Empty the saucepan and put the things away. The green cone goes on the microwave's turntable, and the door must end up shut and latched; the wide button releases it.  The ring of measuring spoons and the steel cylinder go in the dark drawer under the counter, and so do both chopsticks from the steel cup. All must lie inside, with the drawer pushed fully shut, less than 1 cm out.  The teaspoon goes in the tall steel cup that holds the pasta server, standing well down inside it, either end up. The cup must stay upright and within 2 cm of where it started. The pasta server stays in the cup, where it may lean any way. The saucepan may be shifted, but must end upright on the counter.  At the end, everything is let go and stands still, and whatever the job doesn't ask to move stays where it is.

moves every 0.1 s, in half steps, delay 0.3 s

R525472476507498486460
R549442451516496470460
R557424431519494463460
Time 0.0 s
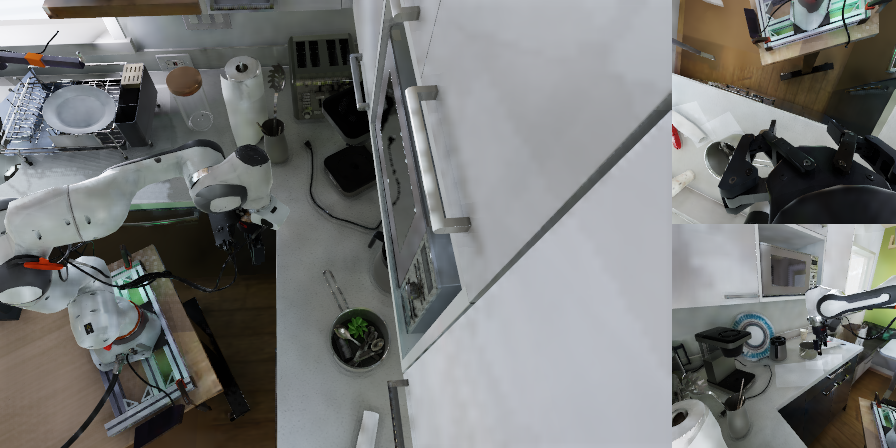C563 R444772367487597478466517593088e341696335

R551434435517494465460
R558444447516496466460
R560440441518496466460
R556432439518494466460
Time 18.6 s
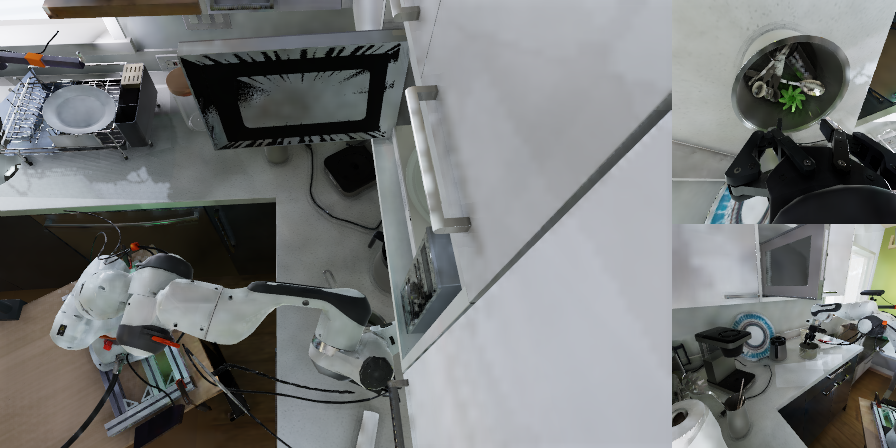C563 R519800327497586550410477536068e404728319

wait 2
R501530504
R500556507
R499566510
R502550506
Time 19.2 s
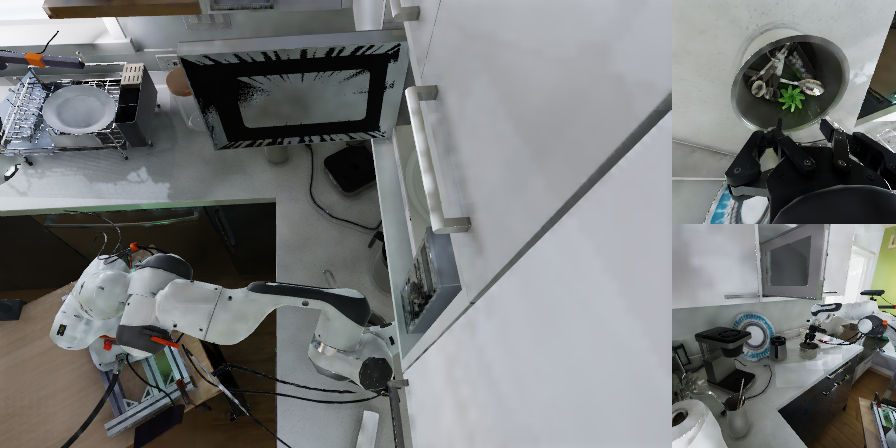C563 R519801327497586551410477535068e404728319

R502532503
R501528502
R501524502
R502518503
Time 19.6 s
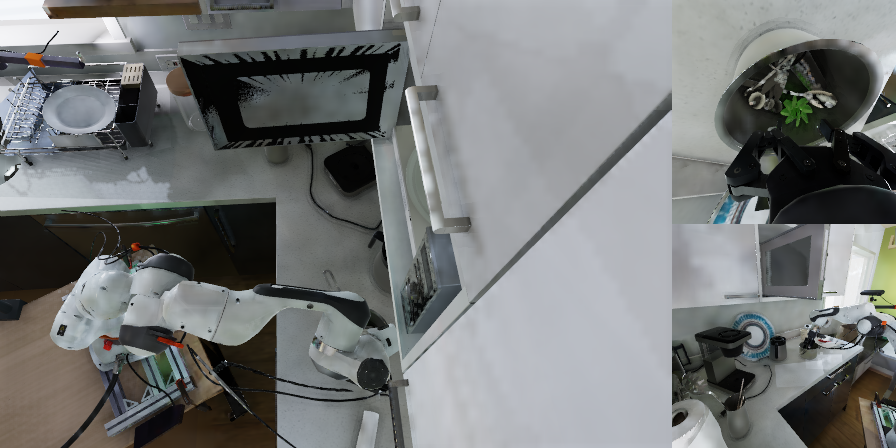C563 R518813329498586551410477536068e405729320

R503514505
R503516505
R502512503
R501510502
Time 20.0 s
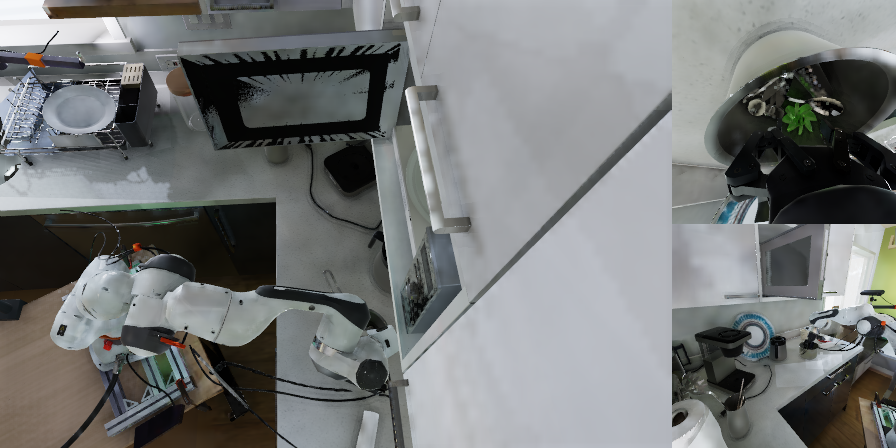C563 R518817329498586551410476536068e405730320

R501510502
R501516504
R502512503
R504506502
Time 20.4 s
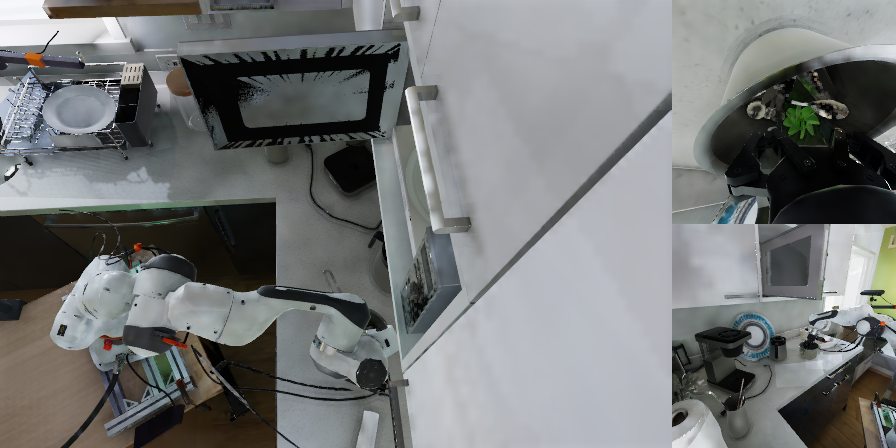C563 R518819330497586551410476536068e406730320

hold
hold
hold
hold
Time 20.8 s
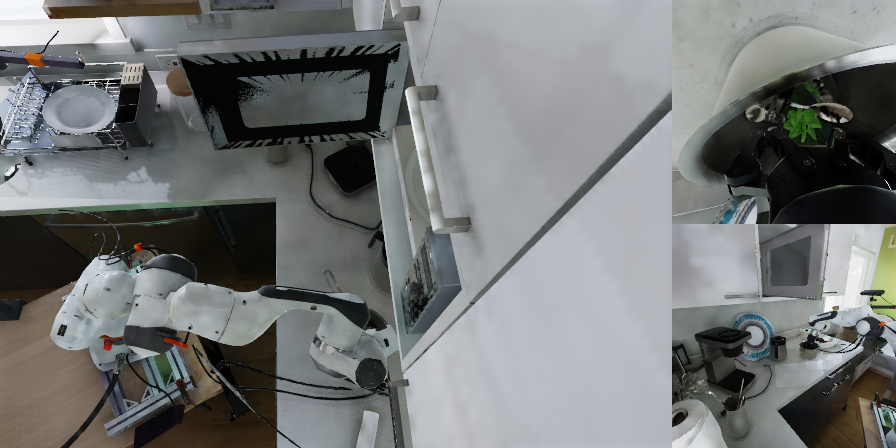C563 R519820330498586551410477536068e406731320

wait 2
R499500498501500502460
R499500498501500502460
R500500500500500500460
R500504500500500500460
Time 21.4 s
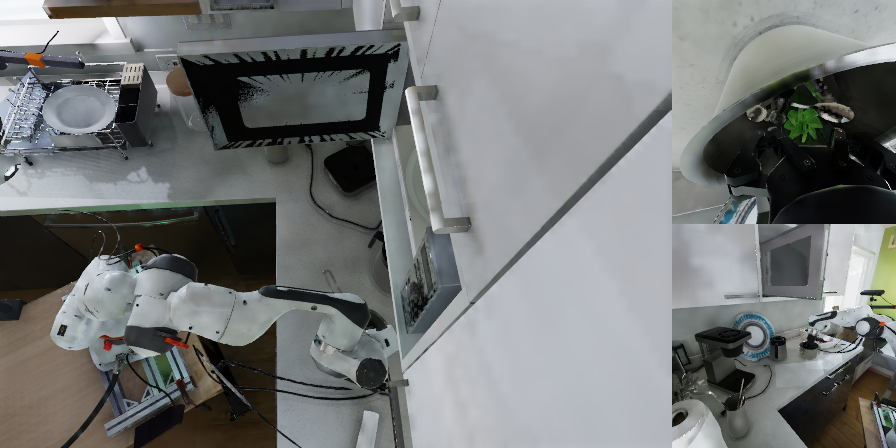C563 R519820330498586551410476535065e406731320

R500504500500500500460
R499502498500500500460
hold
hold
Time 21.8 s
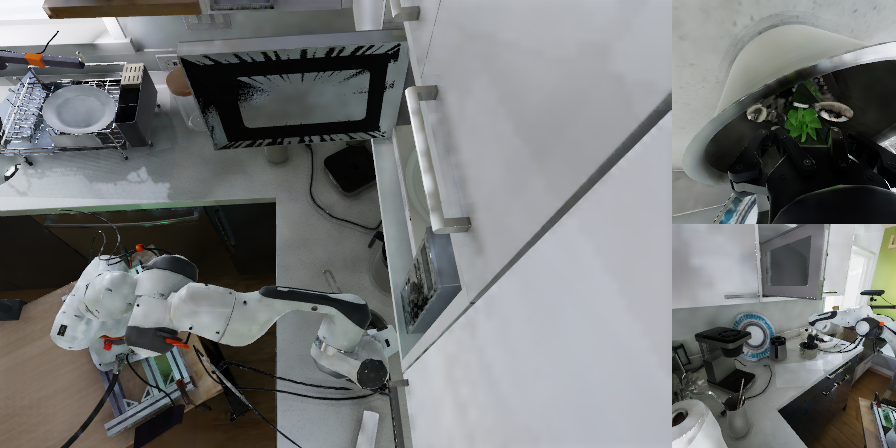C563 R519820330497586551410476535060e406731320

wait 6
R498474494
R499448488
R497412485
R498398487
R499398491
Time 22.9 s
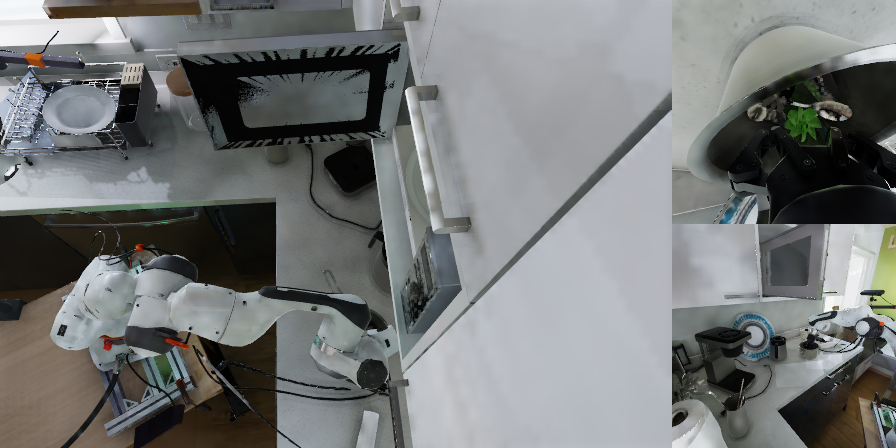C563 R519816329498586551410476536060e406731320

R498400494
R499438498
R498478501
R499506503
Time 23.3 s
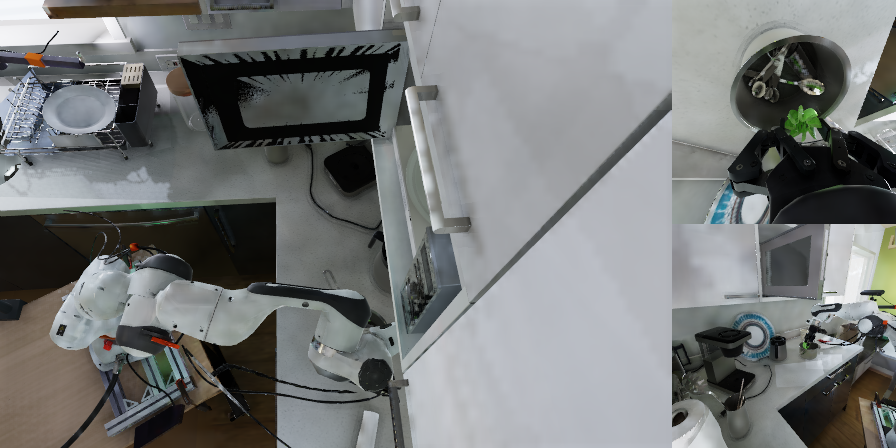C563 R519796327498586551410476535060e404728319

hold
R500490500
R498492501
hold
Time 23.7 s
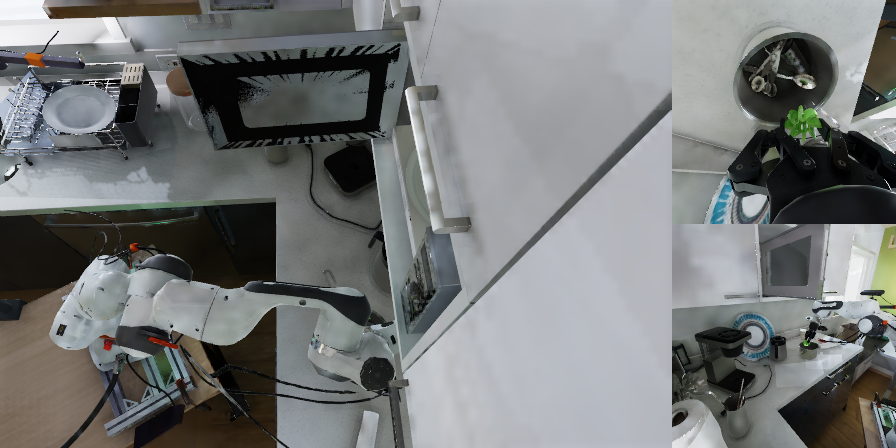C563 R519794327497586551410476536060e404728319

hold
hold
R488482510503512491490
R477464520507526481490
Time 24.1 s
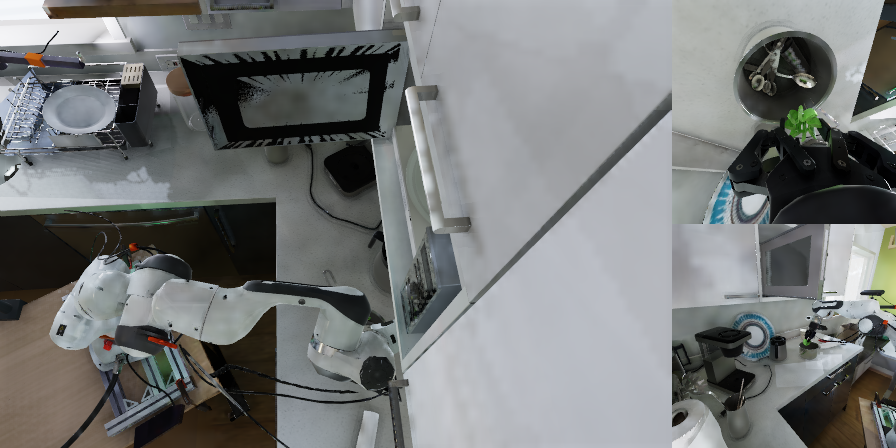C563 R519793327497586551410476535060e400724320

R462454525510532475490
R460458526511528476490
R472468523511528476490
R473466520511530476490
R468460524511530476490
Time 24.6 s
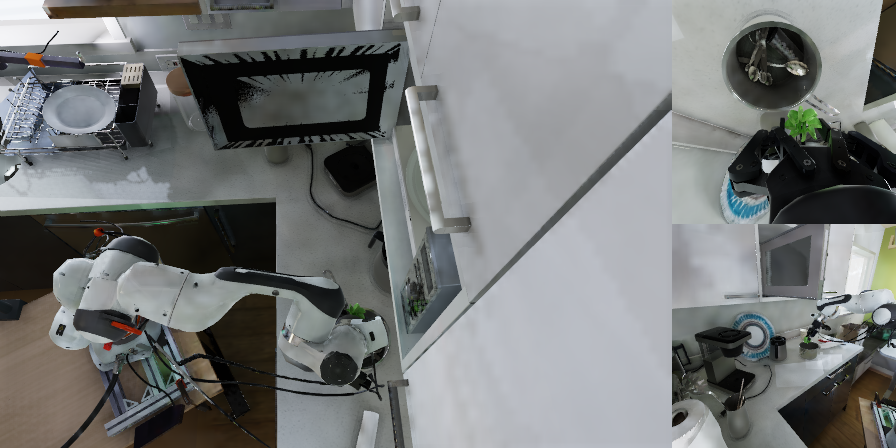C563 R513784331520582554416487552060e385710325

R466458525511530476490
R472456523511530476490
R475450524511530476490
R475438524511530476490
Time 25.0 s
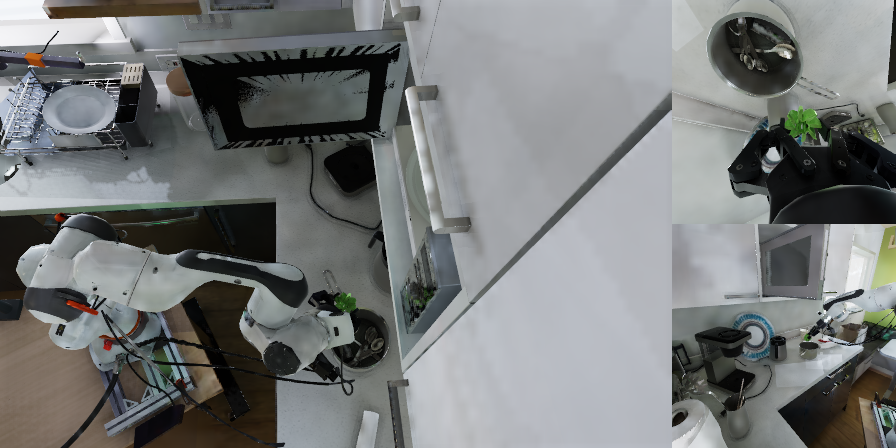C563 R508775336545572553427495568060e366701331

R478430524511530476490
R483416525509528477490
R488406525509528477490
R495398522508524480490
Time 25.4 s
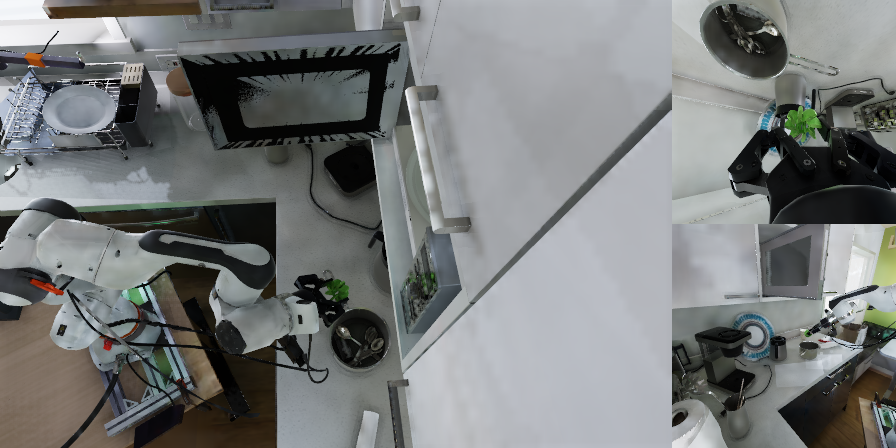C563 R503762341567559546444500583060e349697338

R499398520506520484490
R508396516505516489490
R514394514504514492490
R516394513504512492490
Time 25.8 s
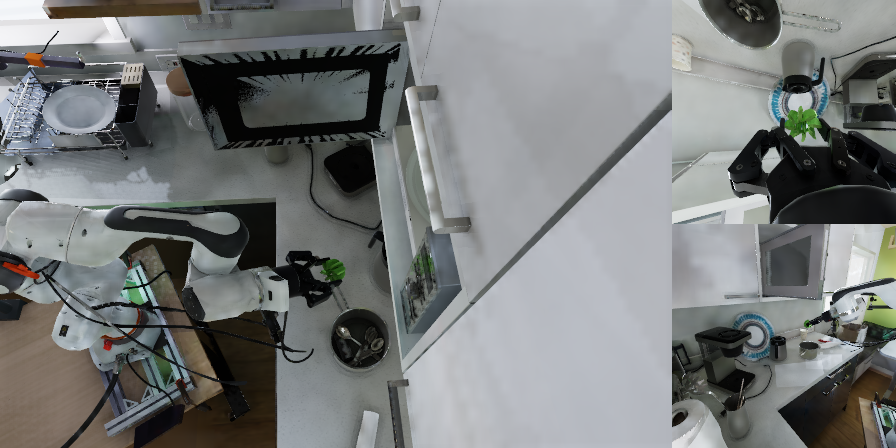C563 R501741346582545536459502591060e338697343

R515394512504512492490
R513394513504512492490
R514394514504512492490
R516394513504512492490
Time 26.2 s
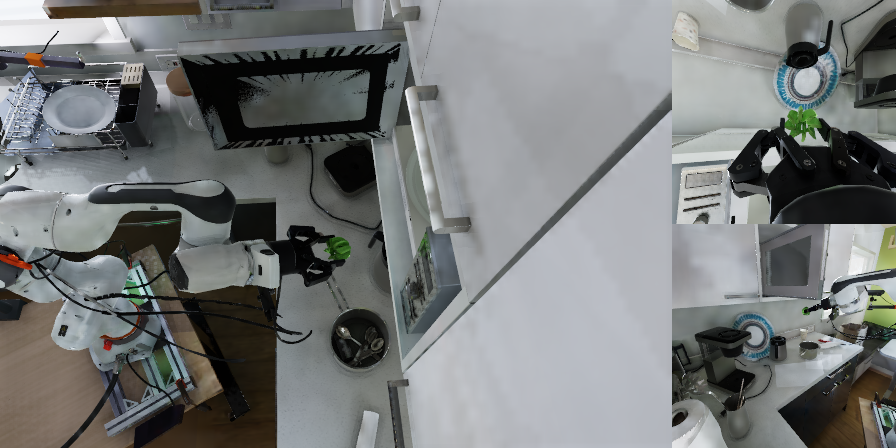C563 R504718350588538529468502595060e335697345

R518394512503512493490
R525394512503512493490
R529396515504512492490
R555414514504510492490
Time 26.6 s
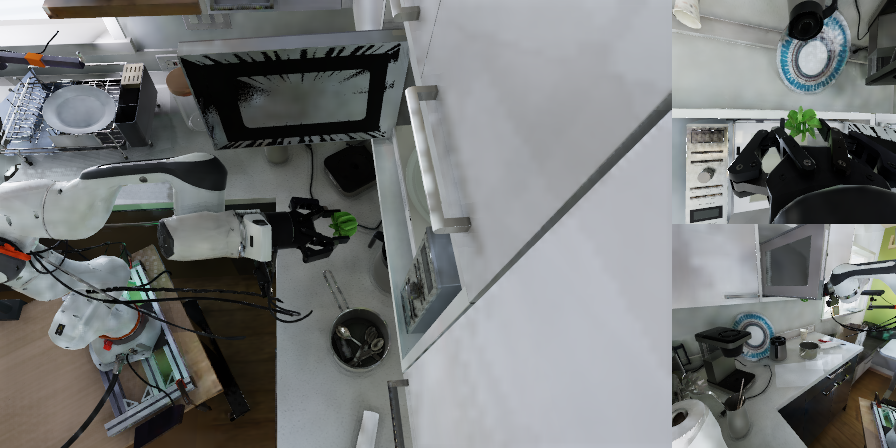C563 R507695353592532523476501597060e337697348

R578428516504510495490
R587460512502506496490
R579480508
R572494510
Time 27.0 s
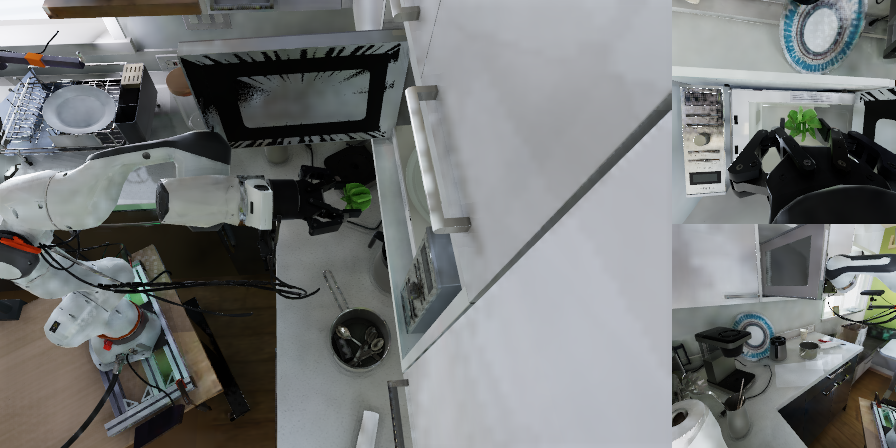C563 R516676357595527517482499598060e346698347

R545492506
R547494502
R555498507
R577500511
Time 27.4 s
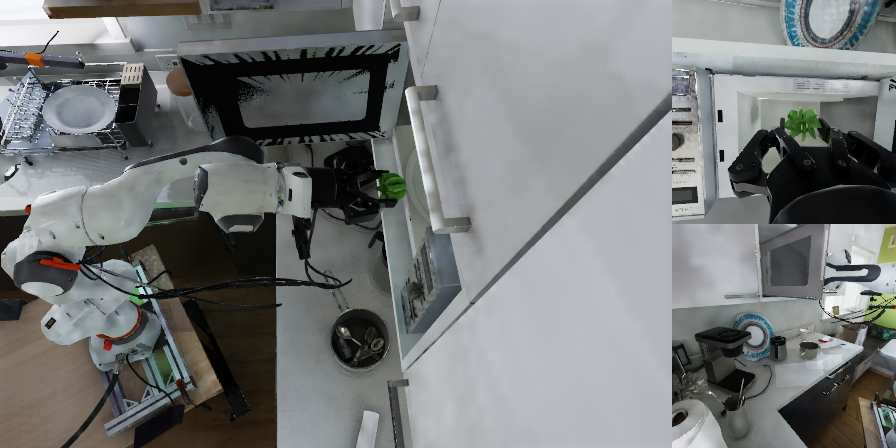C563 R531674359595526516483499599060e363700339

R554500498
R545496504
R544494509
R562502510
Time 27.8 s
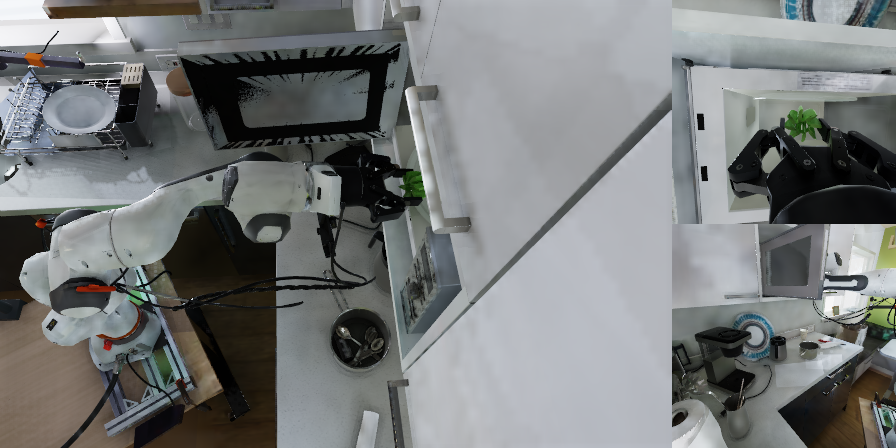C563 R543675360595526516483499599060e377705332

R557504499
R523494499
R514498503
R519508500
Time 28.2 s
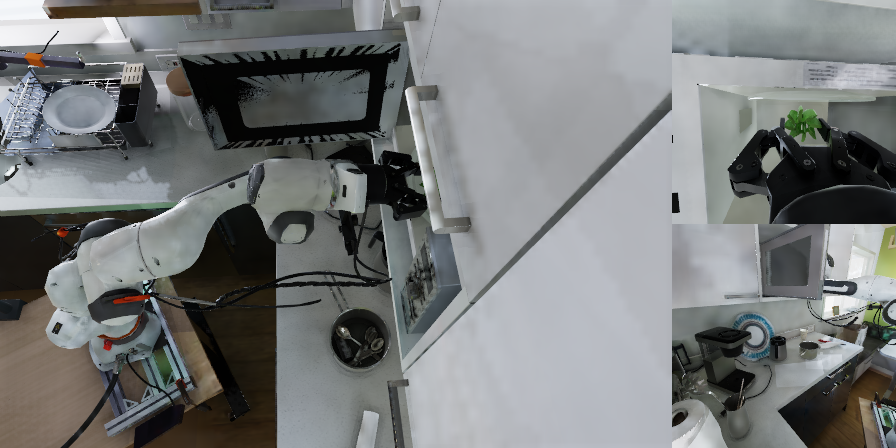C563 R553676361595526516483499599060e388711331

R527514501
R521510503
R510502501
R509504499
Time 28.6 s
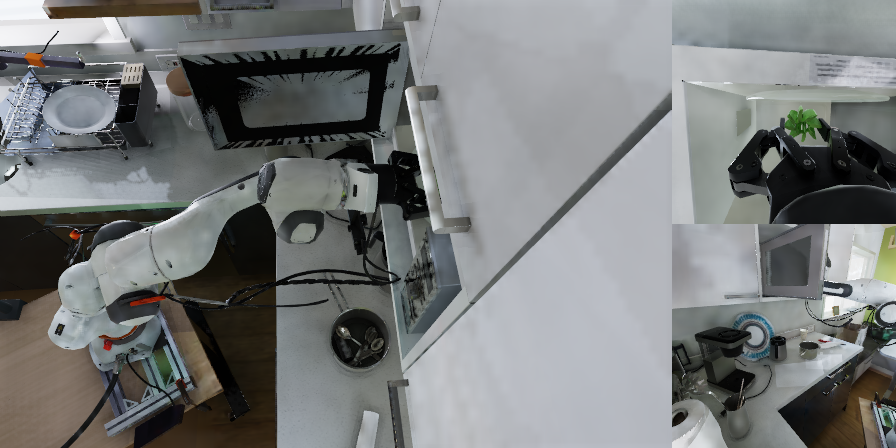C563 R556677362595526516483499599060e393715332

R512508499
R514510500
R513508501
R507504500
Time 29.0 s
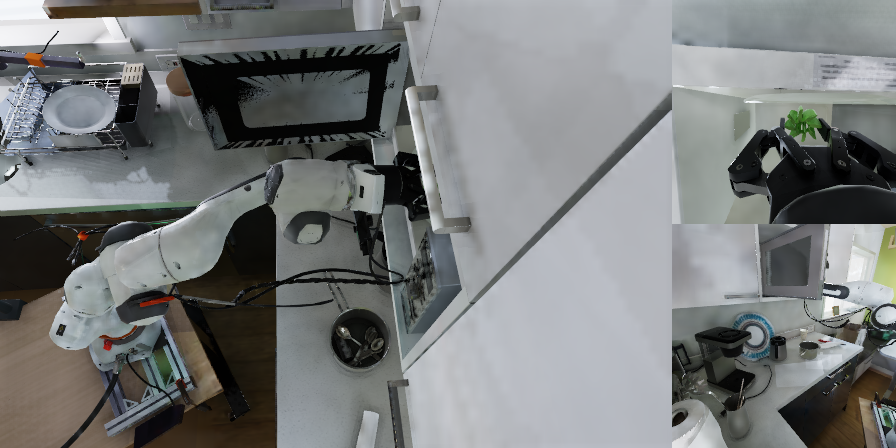C563 R558678362595526516484499599060e396717333

R504502499
hold
hold
hold
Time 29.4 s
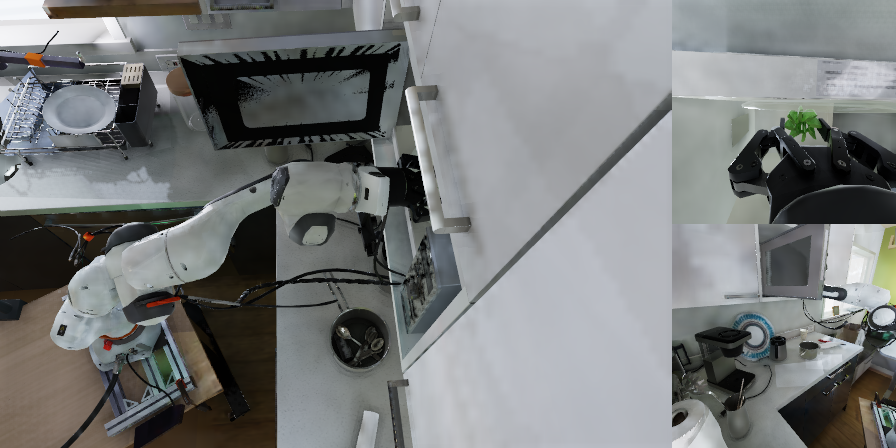C563 R560679363595526516484499599060e398719333

hold
hold
hold
hold
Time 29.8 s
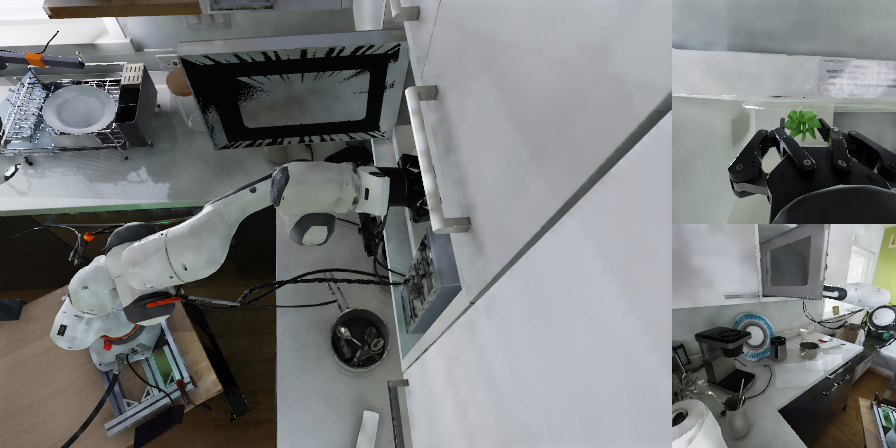C563 R560679362595526516484499599060e398719333

R500500500500500500516
R500500500500500500516
R500500500500500500516
R500500500500500500510
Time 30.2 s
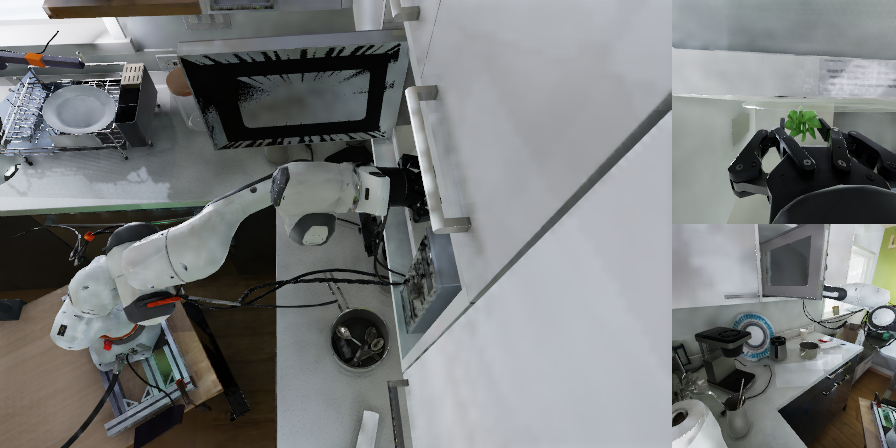C563 R560679362595526516484499599060e398719333

hold
hold
hold
hold
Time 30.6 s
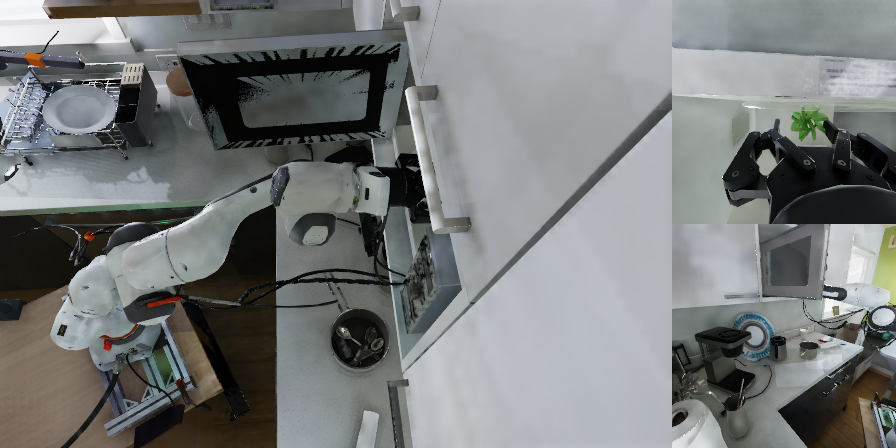C563 R560679362595526516484499599076e398719333

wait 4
R472496497
R442490493
R421492490
R420498491
R442504495
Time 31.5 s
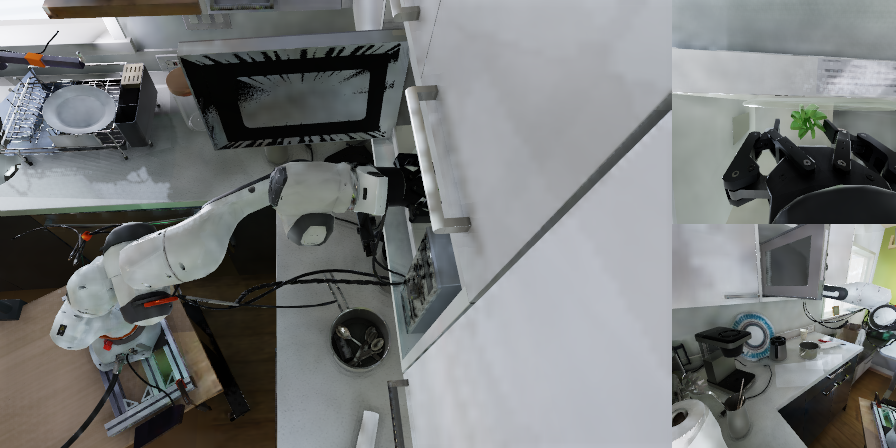C563 R555677362595525516484500599076e392715333

R442506493
R435504495
R422506494
R448506498
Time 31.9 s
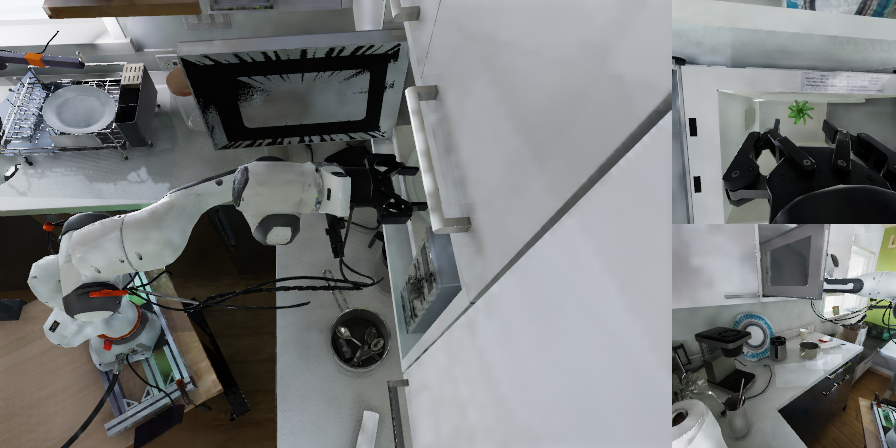C563 R542676360595526516484499599076e374704334

R454508499
R448510494
R423508493
R446504505
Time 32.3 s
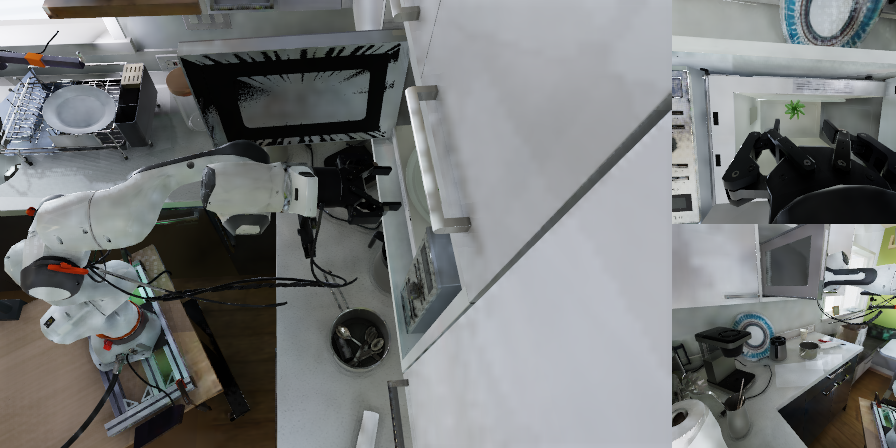C563 R530676360595526516483499599076e359699342

R455512501501504502460
R451516491500506500460
R423510500499504498460
R444506510500502500460
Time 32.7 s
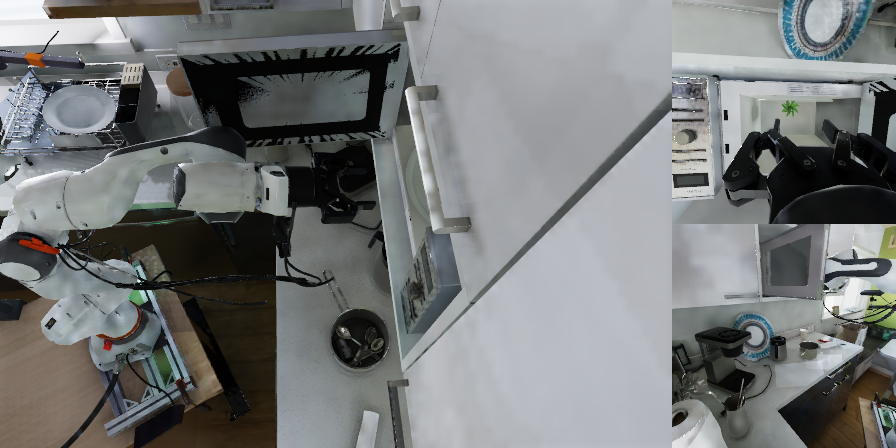C563 R519677359595526515484499599072e347698350

R455516501501504502460
R451518499500506500460
R424516505499506498465
R446512509500504500474
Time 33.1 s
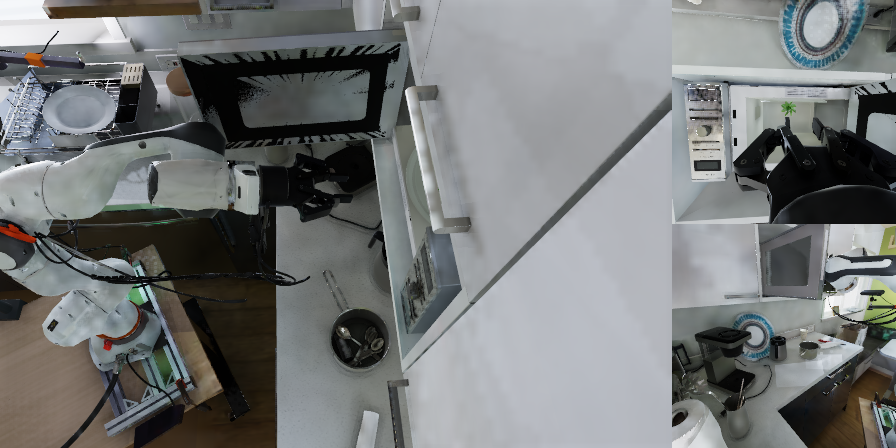C563 R507677360596526513487499599035e335699356

R456516503500506500483
R452518503502508499493
R426520511502508499500
R447516511
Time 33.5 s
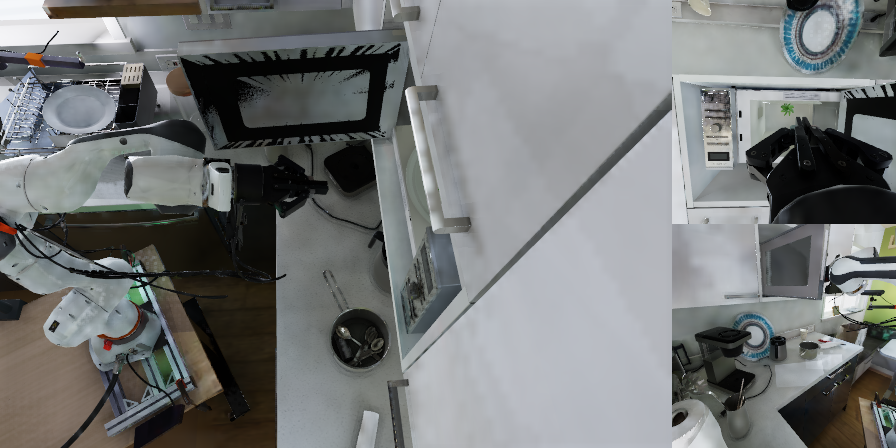C563 R496679361596525510490500599000e324702361

R456516503500506500500
R452516500500508500500
R426520511499510498500
R450516511
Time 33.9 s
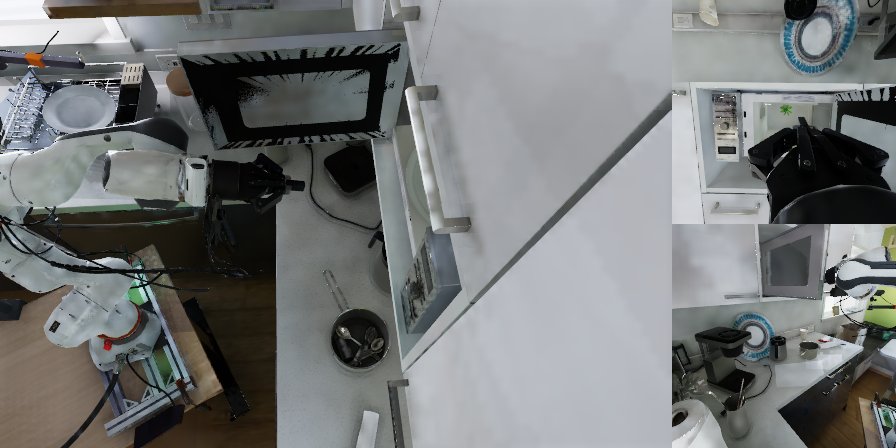C563 R485681363597524506494499600000e313708366

R459518503500506500500
R453518502500506500500
R432518509500508500500
R447516511500506500500
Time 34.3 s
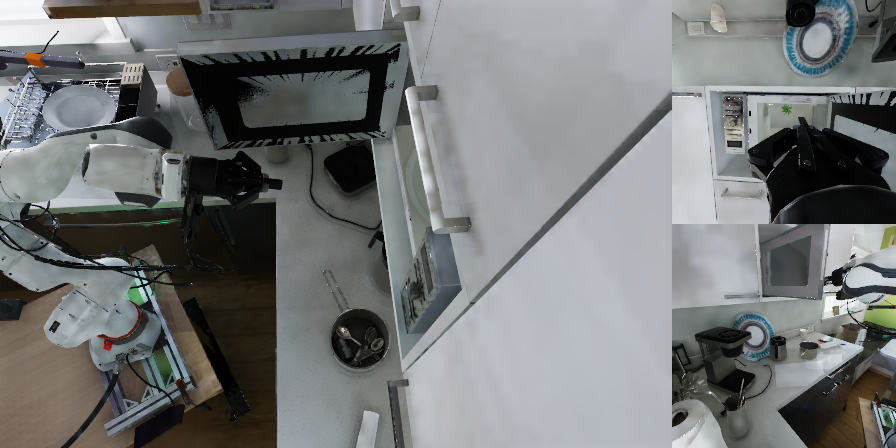C563 R474683365597523502498500600000e303715371

R468514502500506500500
R476514497
R467512500500506500500
R469512504
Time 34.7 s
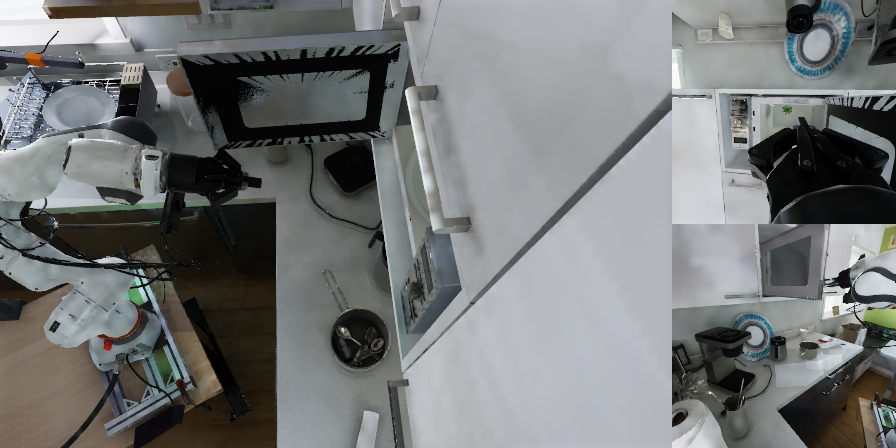C563 R463685368598522498502500600000e296723376

R480510499500504500500
R488510496
R486510497
R484510501500504500500
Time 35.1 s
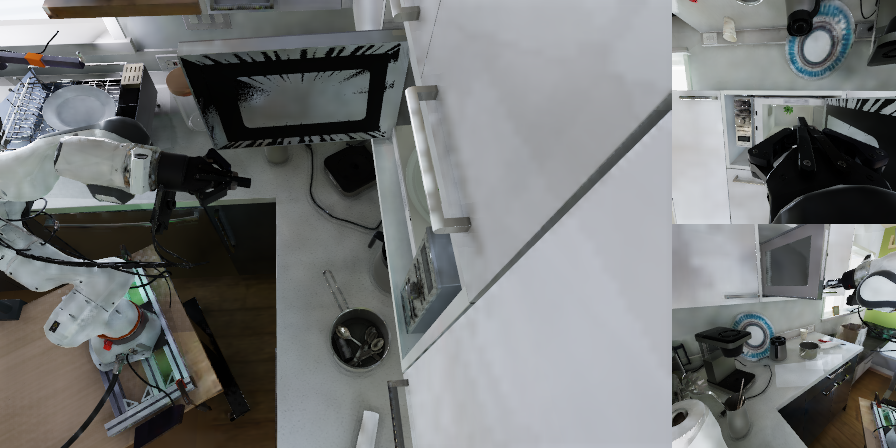C563 R457686369598521496504499600000e292728378

R483510499
R486510497
R493508497
R498506497
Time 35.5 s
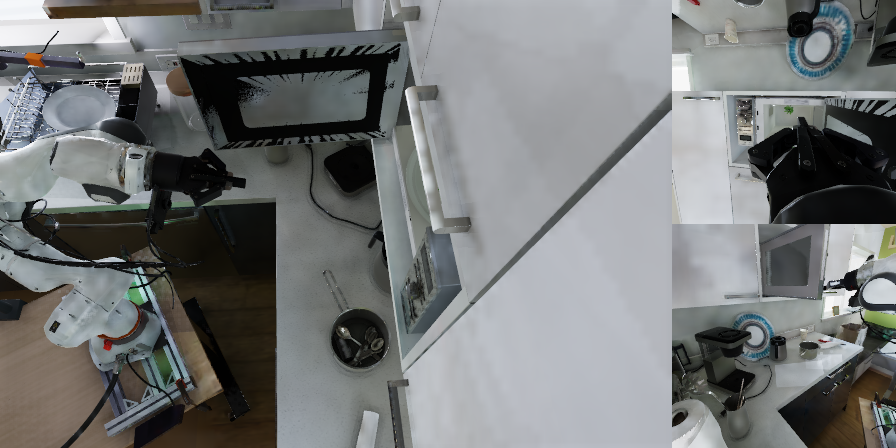C563 R454687369598521495505499600000e290730378

R499504496
R499504496
R501506497
R501504497
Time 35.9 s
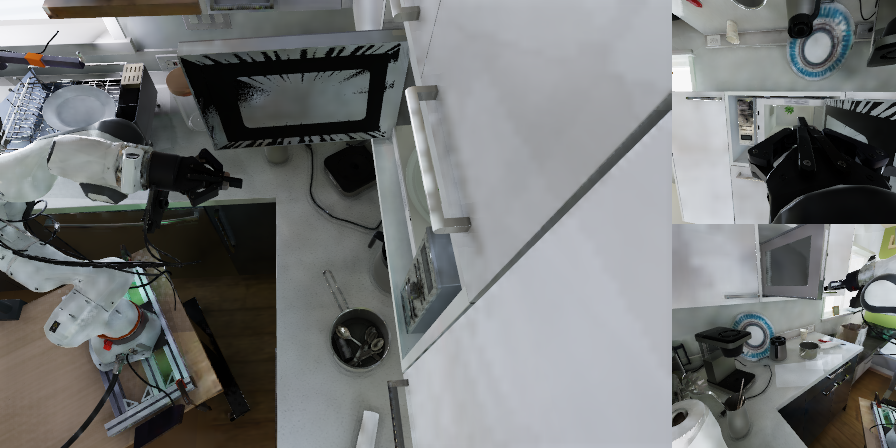C563 R453687369598521495505499600000e289732379

hold
hold
hold
R477502515500506500500
R450502533500510500500
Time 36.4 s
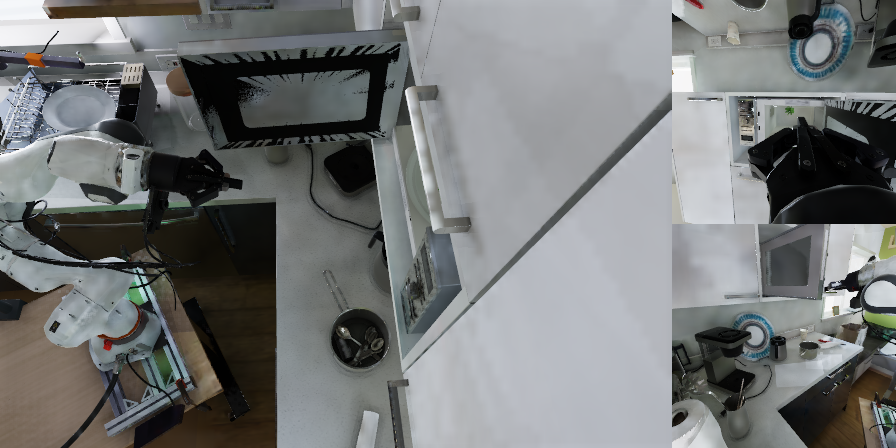C563 R453688369598521494506499600000e289735380

R434504546500514500500
R460504526500508500500
R469502518501508502500
R459500525501508502500
R436500545498510501500
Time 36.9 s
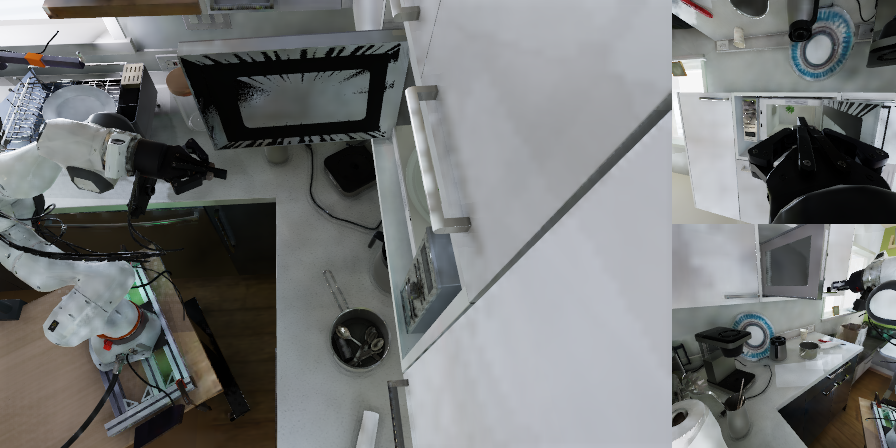C563 R442688376597520487513500599000e285746386

R458502530500508500500
R473502528501506502500
R471498536501506502500e490510492
R452498561500508500500e483520489
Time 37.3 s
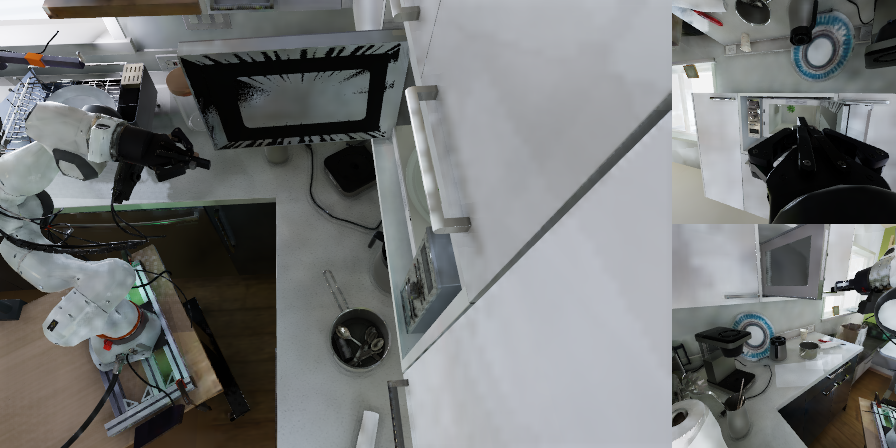C563 R433689383596521481519500598000e283755389

R464504540
R487504538
R499498549
R491496578e503486498
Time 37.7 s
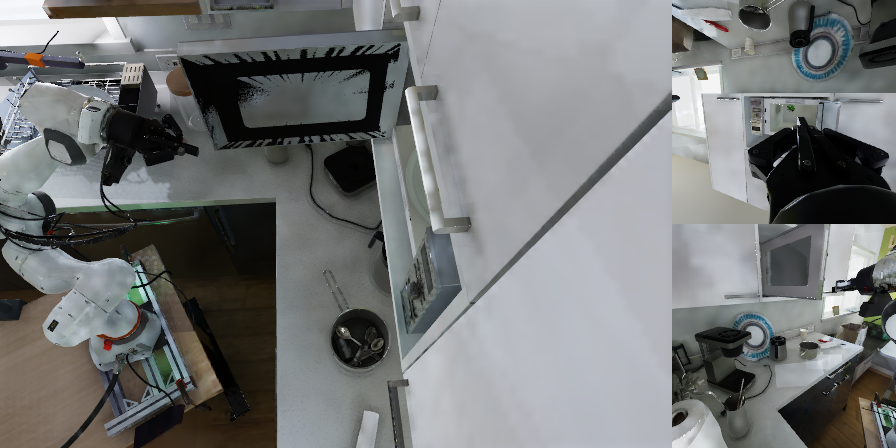C563 R425689391595521477523499597000e282760389

R493500550e494480487
R512500540
R529500548
R532498560
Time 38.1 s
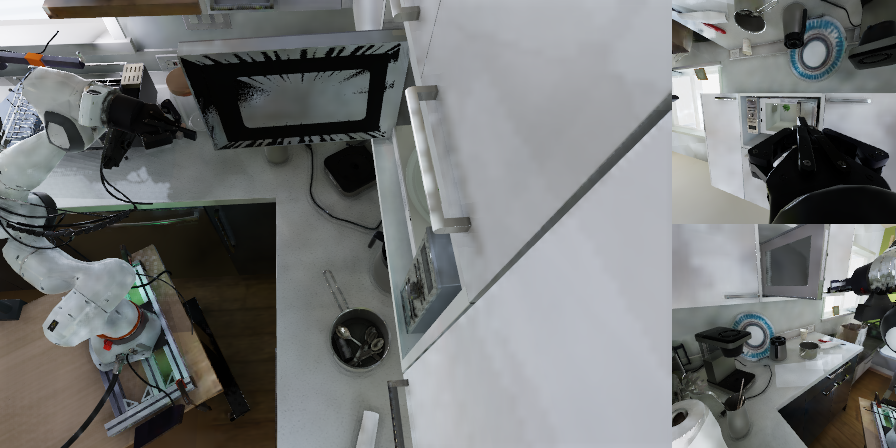C563 R424688402595520476525500597000e283759390

R549498523e526466514
R561498486e521452498
R560498475
R537500459
